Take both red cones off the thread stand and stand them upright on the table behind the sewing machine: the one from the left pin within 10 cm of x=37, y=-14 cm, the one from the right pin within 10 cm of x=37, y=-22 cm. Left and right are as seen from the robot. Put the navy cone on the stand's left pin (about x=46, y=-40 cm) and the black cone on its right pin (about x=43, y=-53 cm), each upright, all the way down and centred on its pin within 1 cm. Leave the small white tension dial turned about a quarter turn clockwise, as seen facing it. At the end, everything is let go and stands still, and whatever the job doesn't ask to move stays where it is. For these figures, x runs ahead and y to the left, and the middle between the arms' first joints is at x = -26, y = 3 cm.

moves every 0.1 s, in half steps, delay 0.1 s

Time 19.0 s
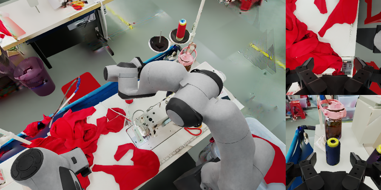C562 R526726414577550539545499411070e549630319 L445686261501600497558497418085e513598167

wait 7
R500504500
R507514505
R515524508
R534542518
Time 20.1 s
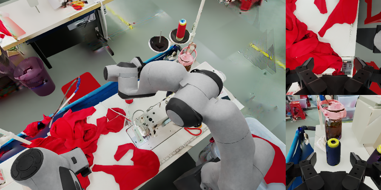C562 R526727414578550539545500410070e549631319 L445686261501600497558497418085e513598167

R551558529
R547550523
R553548522
R553544520
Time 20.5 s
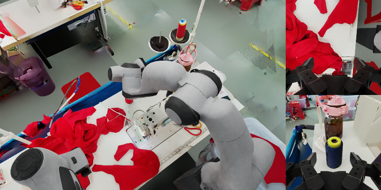C562 R532734418578550538544500410070e549634322 L445686261501600497558497418085e513598167

R557540522
R559538522
R548528515
R539522510
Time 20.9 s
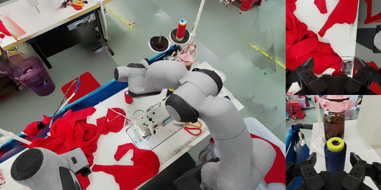C562 R539739422578549538544500410070e551636324 L445686261501600497558497418085e513598167

R531518505
R520512500
R514508496
R510506495
